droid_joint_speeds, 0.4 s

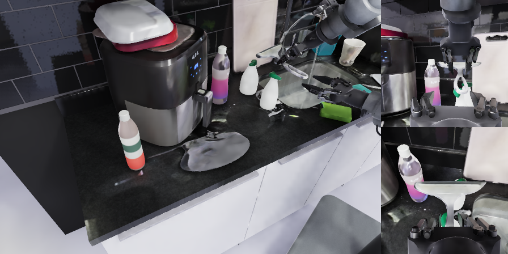R joints 42 73 -78 92 152 1 73, 617 1 396, 62 -8 -78, -12 -99 0, 36. L joints 53 -62 24 -121 -24 17 -57, 493 36 382, 100 -8 -5, -8 -100 -2, 72. Camera 293 816 842, 51 -53 -68, -73 -68 -2

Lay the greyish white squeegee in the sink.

[0.05, -0.55, -0.04, 0.30, 0.11, -0.11, -0.01, 1.00, 0.21, 0.35, -0.41, -0.10, -0.33, -0.10, 0.11, 0.10]
